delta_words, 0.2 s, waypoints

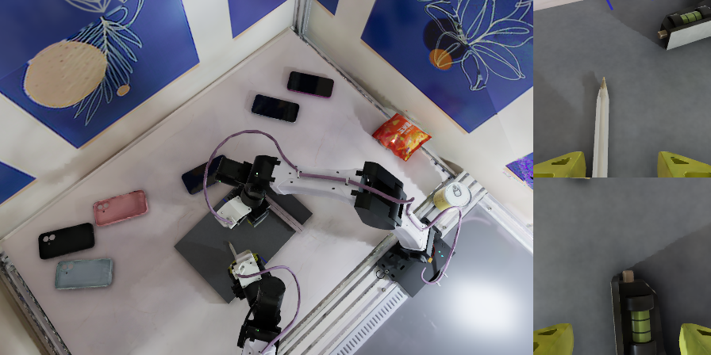R -60 947 189, -25 94 -24, -70 0 72, 49. L -62 955 60, -37 55 75, 90 -1 45, 34. Camera 999, 0 96 29, 100 0 0

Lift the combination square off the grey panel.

R left 4 up 3 near 4 tipnear 1 tipleft 1 open 1 L left 3 down 1 near 1 ccw 1 close 1
